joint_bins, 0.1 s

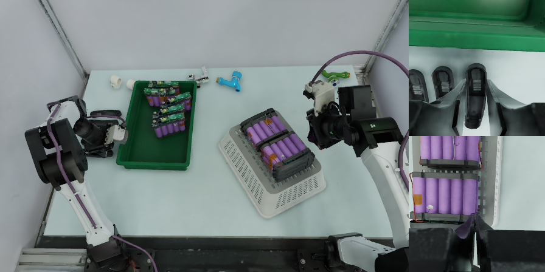R joints 6 68 70 -52 -16 -17, 282 -239 236, 59 33 -74, 49 -87 -1, 0. L joints 20 122 89 -64 19 111, 364 413 29, 1 -36 -93, -100 -1 -1, 25. Camera -177 4 963, 54 6 -84, 2 -100 -6

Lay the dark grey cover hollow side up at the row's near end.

129 131 121 136 131 130 0 128 130 129 127 128 128 0
